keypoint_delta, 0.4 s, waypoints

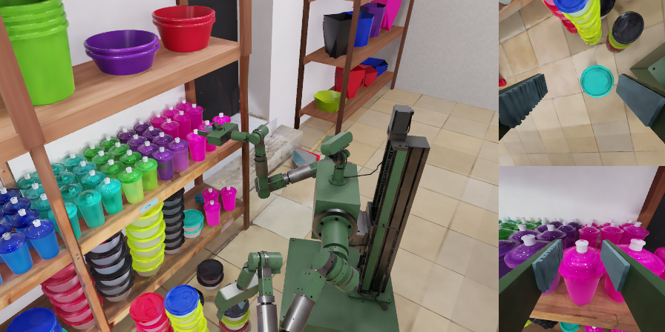R -217 870 1569, -85 14 51, 51 0 86, 47. L -65 1150 794, -27 96 6, 78 18 60, 86. Base. Head -33 28. Camera 1535, 0 56 83, 100 0 0

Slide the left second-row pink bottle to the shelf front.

R543468471501498503496497496 L500500500496499497503501503 B500500500 E500500
